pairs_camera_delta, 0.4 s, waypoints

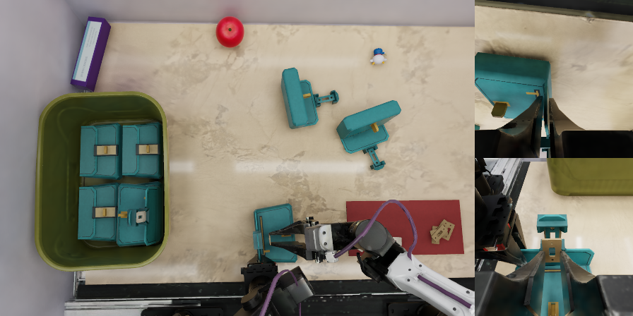R 84 181 731, -99 9 7, -8 -99 13, 20. L 54 247 784, 5 4 100, -99 9 4, 3. Camera 870, 4 -12 -99

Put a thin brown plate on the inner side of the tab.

R: position x=-5 y=+0 z=+3 rotation rx=-0.1 ry=+0.1 rz=+0.3 grip=-20 | L: position x=+0 y=+0 z=+0 rotation rx=+0.0 ry=+0.1 rz=+0.0 grip=-3
